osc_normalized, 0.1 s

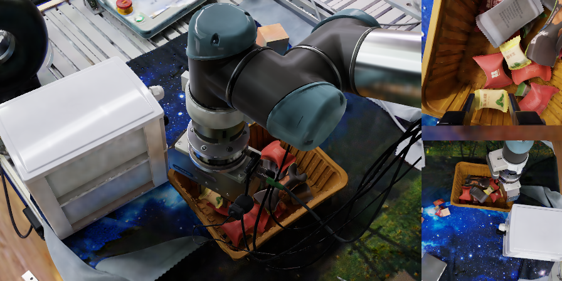R 410 147 60, 0 -2 -100, -96 -27 0, 44. Camera 123 411 724, 46 -40 -79, -65 -76 1

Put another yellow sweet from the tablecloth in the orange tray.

[0.000, 0.000, 0.000, 0.000, 0.000, 0.000, 0.29]
